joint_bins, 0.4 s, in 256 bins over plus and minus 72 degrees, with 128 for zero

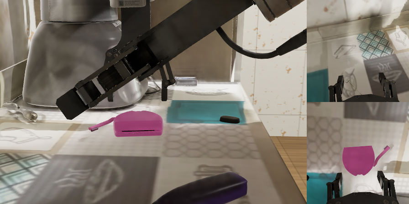R joints 89 20 -114 -70 38 33 54, 470 -52 53, -2 19 -98, 99 11 0, 72. L joints 5 23 4 -125 -35 59 16, 470 222 128, 81 -13 -57, -16 -99 0, 72. Camera 395 535 208, 8 -96 -27, -100 -8 -1

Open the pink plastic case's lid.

126 127 127 130 127 125 127 255 128 128 128 128 128 128 128 255
